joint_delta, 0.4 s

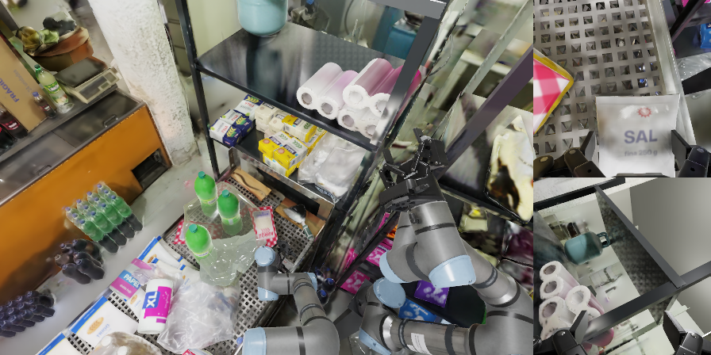R joints 104 -122 92 -170 -145 -82, 239 -281 866, 72 -66 19, -41 -19 89, 88. L joints 42 -68 120 -153 -103 45, 429 -110 20, -2 -31 -95, -100 7 0, 87. Camera 178 274 1341, 38 -45 -81, -76 -65 0

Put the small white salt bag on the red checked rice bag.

R500500500500500500499 L497508501490502497501
